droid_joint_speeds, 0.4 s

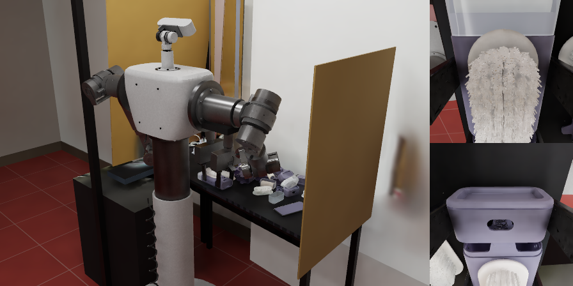R joints 141 -111 -125 -60 20 107 144, 388 47 31, 1 10 -100, -99 15 0, 74. L joints -107 -103 142 -102 -7 121 -138, 400 144 33, 0 -2 -100, 99 -15 1, 74. Camera -1029 -1089 894, 72 61 -34, 65 -76 0

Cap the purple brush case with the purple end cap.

[0.03, 0.01, -0.06, 0.01, 0.07, -0.01, 0.05, 0.64, 0.00, 0.00, 0.00, 0.00, 0.00, 0.00, 0.00, 0.65]
